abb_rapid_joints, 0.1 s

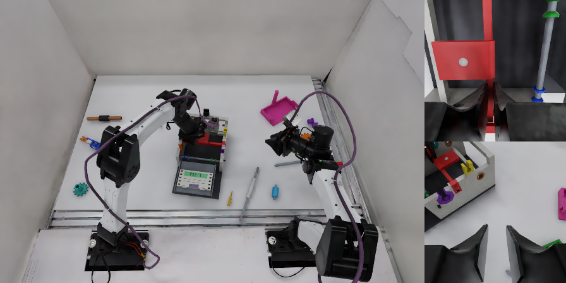R joints -9 61 34 2 -49 -19, 314 -228 179, 69 66 -28, 69 -72 -1, 22. L joints -30 121 104 -62 26 67, 362 50 91, -7 -46 -88, -99 15 0, 8. Camera -170 -14 946, 53 -1 -85, -1 -100 0
T_ROB_R: MoveAbsJ [-8.9,61.4,34.0,1.9,-49.1,-19.0], vmax, fine, tool0;
T_ROB_R: g_MoveTo 21.9;
T_ROB_L: MoveAbsJ [-30.0,121.4,104.4,-62.2,26.1,66.9], vmax, fine, tool0;
T_ROB_L: g_MoveTo 7.9;

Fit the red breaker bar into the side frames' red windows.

T_ROB_R: g_MoveTo 22.6;
T_ROB_L: MoveAbsJ [-29.6,121.8,103.3,-61.2,26.8,67.2], vmax, fine, tool0;
T_ROB_L: g_MoveTo 0.0;
